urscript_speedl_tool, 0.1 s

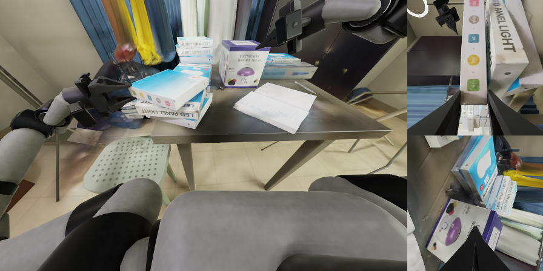R 169 58 429, -65 50 57, -37 -86 34, 0. L -210 147 317, 94 0 35, 0 100 0, 31. Base. Camera 233, 0 72 70, 100 0 0

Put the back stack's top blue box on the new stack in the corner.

speedl(in_tool([0.000, 0.000, 0.000, 0.00, 0.00, 0.00]), a=5) # right
rq_move(255) # right
speedl(in_tool([-0.001, 0.004, -0.004, 0.00, 0.00, 0.00]), a=5) # left
rq_move(183) # left
set_base([0.000, 0.000, 0.00])
